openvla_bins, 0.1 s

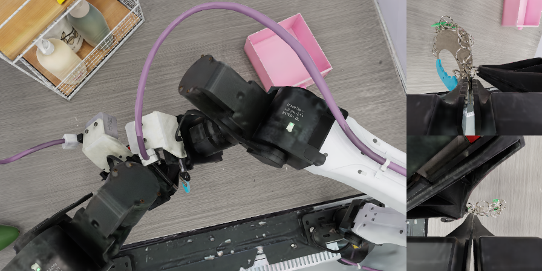R -44 32 526, -71 33 62, -28 -94 19, 2. L -58 56 527, 23 -49 84, 74 -47 -48, 5. Camera 764, 0 -18 -98

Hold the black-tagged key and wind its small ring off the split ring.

128 128 128 129 128 128 0 128 128 128 128 129 128 0
